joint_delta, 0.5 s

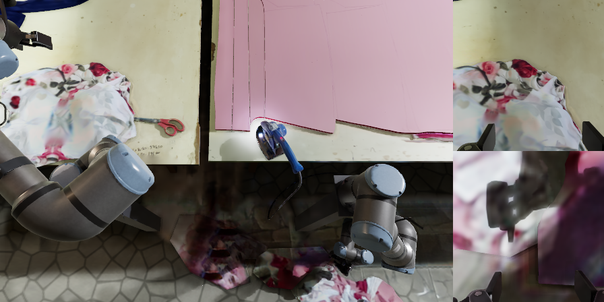R joints 162 -232 -49 -1 82 117, -235 -677 70, -6 24 -97, 72 69 12, 76. L joints -44 -53 -111 -85 71 41, 369 572 1313, 47 1 -88, 1 -100 0, 87. Camera -243 -12 1979, 37 1 -93, 0 -100 -1

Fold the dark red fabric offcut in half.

R497456571473499498464
